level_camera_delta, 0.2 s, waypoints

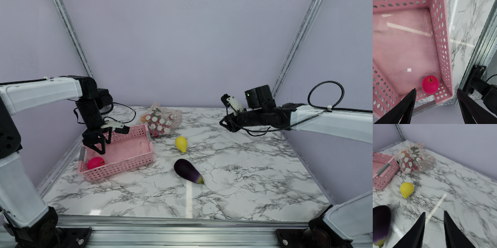R 172 387 472, -48 63 61, 79 1 61, 31. L -321 439 372, 12 96 -24, 20 -26 -95, 76. Camera 574, 1 65 76, 100 -2 0

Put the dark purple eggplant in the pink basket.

R499485508504497501499 L560472492511513497511
